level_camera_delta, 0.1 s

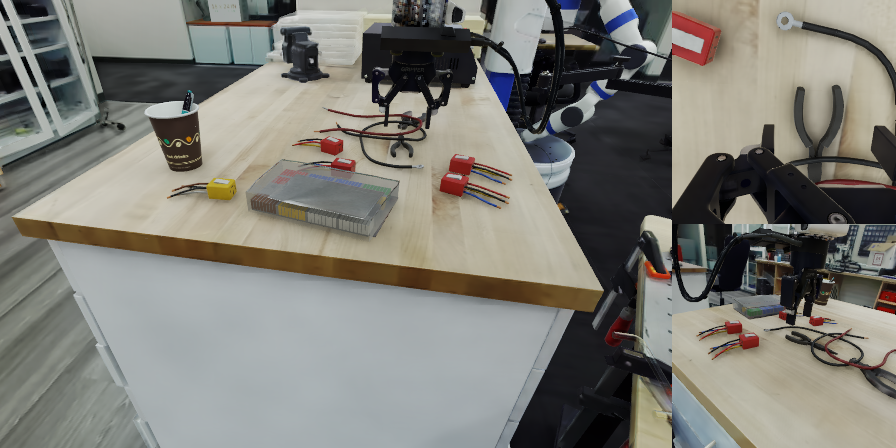R 135 251 719, 0 100 0, -99 0 14, 73. Camera 312, 0 56 83, 100 0 0

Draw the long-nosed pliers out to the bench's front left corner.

R498510501499499500499
